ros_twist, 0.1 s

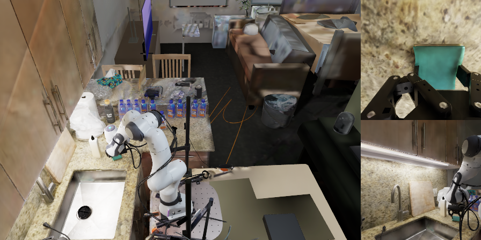R 377 -441 166, 4 -18 -98, 96 29 -2, 60. Camera 17 964 1626, -7 -77 -63, -100 10 0

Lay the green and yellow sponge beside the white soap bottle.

twist: {linear: {x: 0.000, y: 0.000, z: 0.000}, angular: {x: 0.00, y: 0.00, z: 0.00}}
gripper: {position: 0.019}
